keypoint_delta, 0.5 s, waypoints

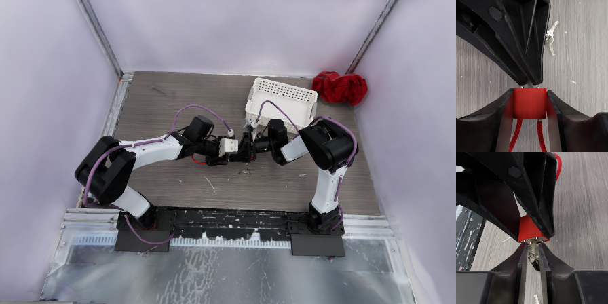R 32 826 425, -99 10 -13, -7 42 90, 15. L 9 824 420, 79 62 6, -3 13 -99, 34. Camera 909, 2 88 48, 100 -2 0

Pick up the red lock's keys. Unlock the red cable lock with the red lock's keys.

R499501479495521535501494528 L500506513500490478497514465
